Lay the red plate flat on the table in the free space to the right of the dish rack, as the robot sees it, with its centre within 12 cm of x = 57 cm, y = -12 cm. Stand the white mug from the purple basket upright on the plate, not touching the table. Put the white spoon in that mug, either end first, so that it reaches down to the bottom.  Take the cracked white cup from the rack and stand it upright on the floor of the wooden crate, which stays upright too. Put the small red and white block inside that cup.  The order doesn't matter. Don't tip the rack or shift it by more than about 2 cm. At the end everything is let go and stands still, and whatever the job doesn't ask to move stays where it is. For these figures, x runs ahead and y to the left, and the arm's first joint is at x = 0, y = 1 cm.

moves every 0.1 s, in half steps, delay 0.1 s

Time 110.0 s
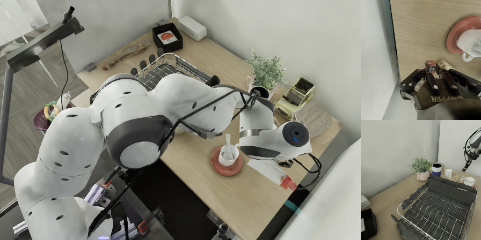C559 R589718344516597520421501561028e475601314

R521474578
R523474576
R521474574
R521474576
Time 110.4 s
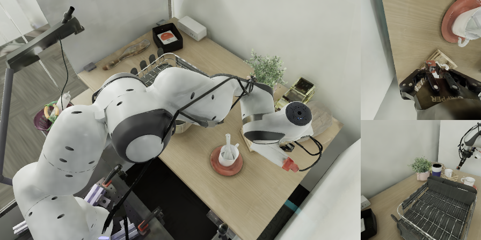C559 R591714355515597520421500561028e475603317

R517476569
R516478561
R515482549
R513486539
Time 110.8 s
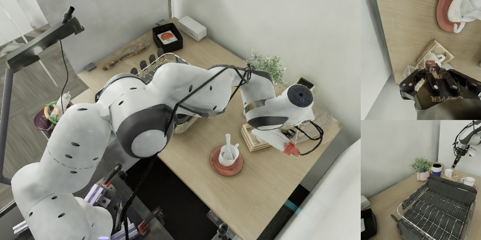C559 R593710366515597520421500561028e476606320

R512488531
R510490527
R508494527
R506496526
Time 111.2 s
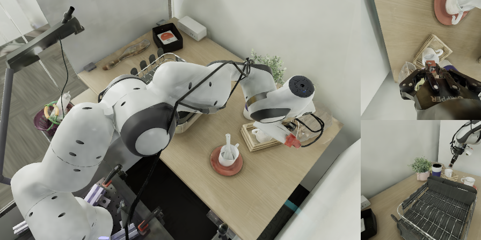C559 R594708372515597520421499561028e477609322

R506508523
R505520518
R503534510
R504542504
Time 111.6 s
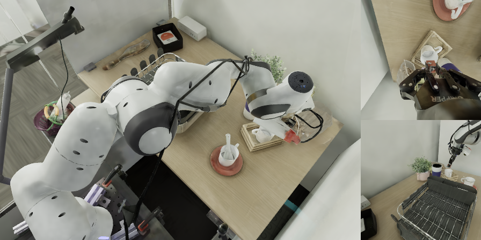C559 R595710375515597520421500561028e478612324

R504554502
R506556502
R508546505
R509540509
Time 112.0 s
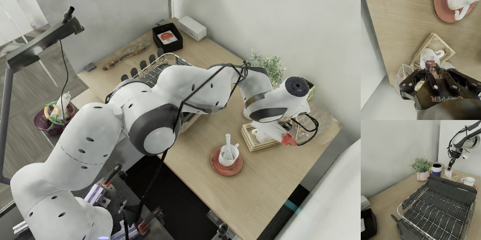C559 R594717374513598517420500561028e479615325

R509534511
R509528513504502496490
R509524513506502498490
R509518513506502498490e513510491
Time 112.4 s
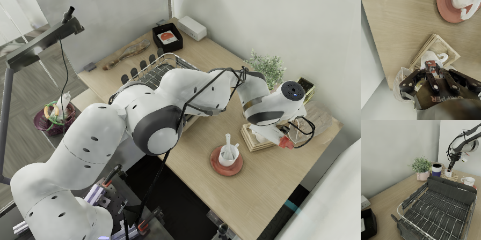C559 R594723374513598516420501560028e480618326

R509516513506502498490e513510489
R509514509506502498490
R510516505
R510514503
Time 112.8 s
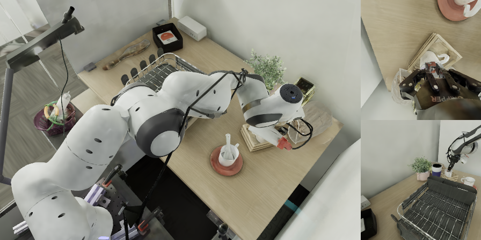C559 R594725375513598517420500560028e481619326

R510510505
R510506505
R510502507
R510498505
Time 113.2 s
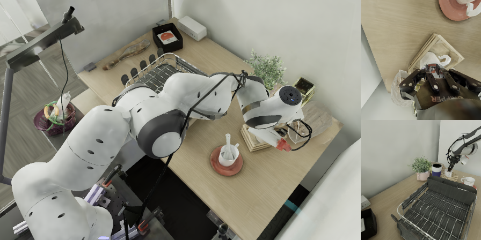C559 R594727375513598517420500561028e481620325

R510498505
R508498503
R506500502
hold
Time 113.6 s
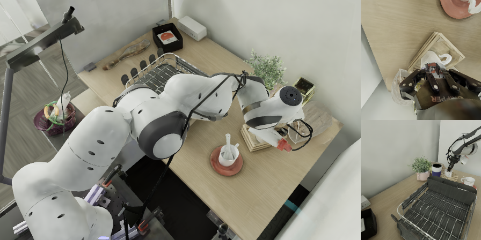C559 R595727375514597518421500561028e482621325

hold
hold
hold
hold
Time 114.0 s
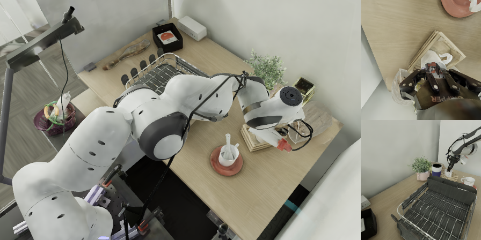C559 R595727376514597519421500561028e482621325

hold
R498500498500500500514
R498500498500500500507
R498500498500500500507
hold
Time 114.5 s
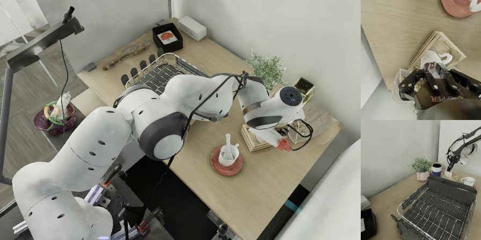C559 R596727376514597519421500561035e482621325

hold
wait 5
R498476498
R498452498
R492422495
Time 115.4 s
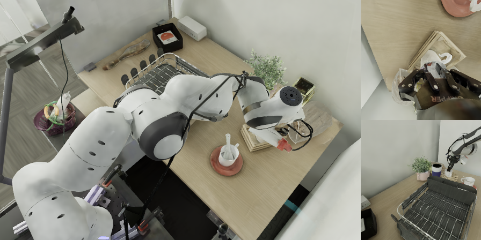C559 R596727376514597519421500561035e482620325

R486398493
R465382482498500502540
R444376472498500506540
R426380465497500508540
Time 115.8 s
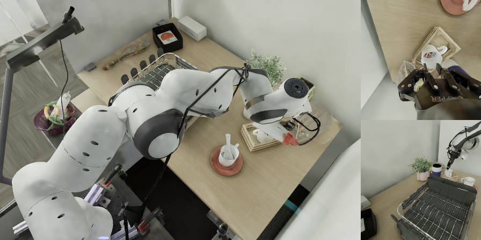C559 R597712376518596520421502561047e479613323

R416384462497500510540
R420404462497500510533
R426422467497500510525
R440454474497500508516
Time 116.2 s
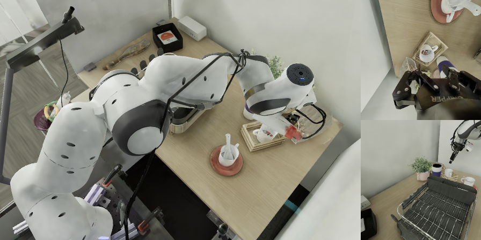C559 R592698373518596520421502561077e473603320

R451478479497500508507
R461492483497500508500
R469498486495500508500
R475496488496500506500
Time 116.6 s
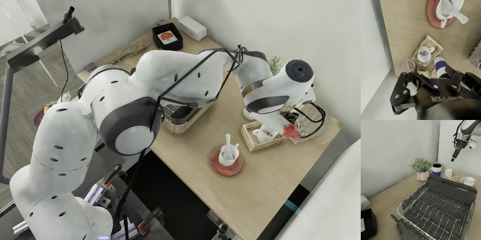C559 R588694371517597520421501561089e470598318

R477494490498500506500
R478492494
R484490495
R490492497
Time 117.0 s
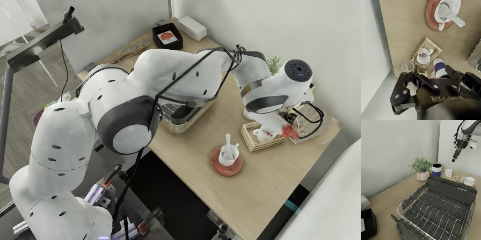C559 R586694370515597519421500561089e469597318

R496498498
hold
R502504500
R504504502
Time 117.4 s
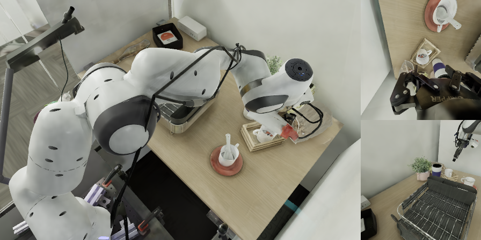C559 R585693370514597519421499561089e468596318

R504502502
R504502502
R504502502
R506502502
R506502502
R506502502
R506502502
R506502502
R506502502
R506502502
R506502502
R506500502
R506500502
R506498502
R504498502
R504500500
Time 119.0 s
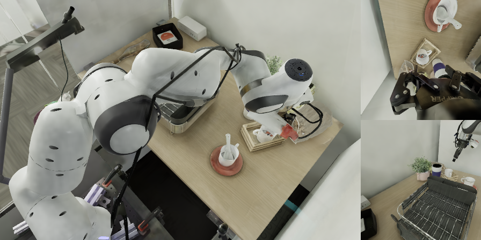C559 R585693370514597519421500561089e468597318

hold
hold
hold
hold
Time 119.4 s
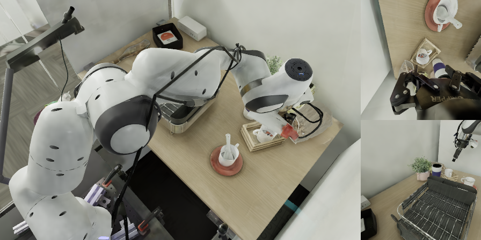C559 R585693370514597519421500561089e468597318

hold
hold
hold
hold
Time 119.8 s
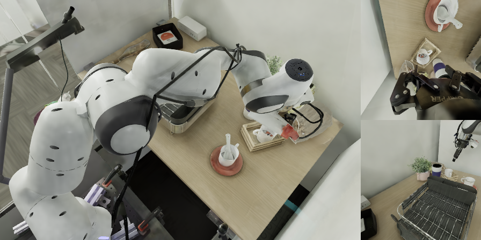C559 R586693370514597519421500561089e468597318

hold
hold
hold
hold
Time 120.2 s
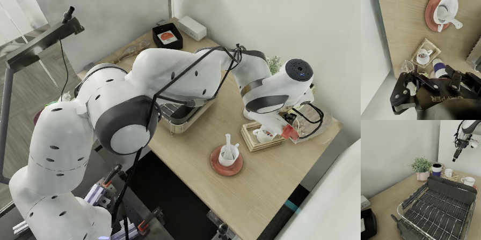C559 R586693370514597519421500561089e468597318

done
